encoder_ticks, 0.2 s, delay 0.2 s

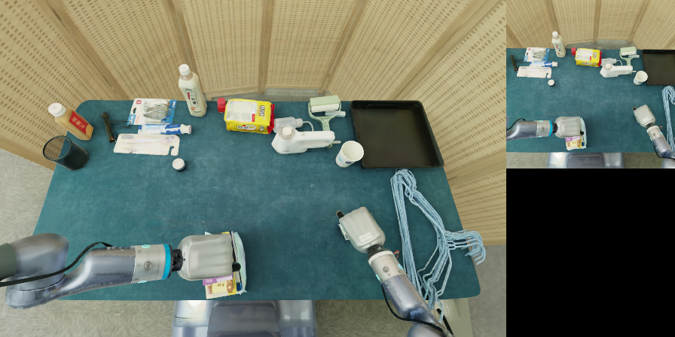R joints 15 -75 19 -102 -61 43 -76, 349 -320 46, 0 0 -100, 94 33 0, 76, tips -14 80 144, -17 146 150, -25 79 87, -35 84 69, -49 88 54. L joints -67 -52 -9 -115 128 26 -19, 241 68 181, -17 -3 -99, 20 -98 0, 67, tips -13 74 144, -5 130 160, 12 71 98, 28 78 86, 43 82 74. Camera 267 -13 765, 36 0 -93, 3 -100 1
2215,1196,2260,891,1352,2537,1181,76,-14,80,144,-17,146,150,-25,79,87,-35,84,69,-49,88,54,1286,1453,1945,743,3504,2345,1829,67,-13,74,144,-5,130,160,12,71,98,28,78,86,43,82,74

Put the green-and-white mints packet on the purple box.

2210,1132,2251,972,1302,2532,1215,34,-13,89,135,-21,133,150,-25,79,87,-35,84,69,-49,88,54,1259,1505,1960,729,3518,2373,1780,85,-13,70,148,-6,134,160,12,71,98,28,78,86,43,82,74
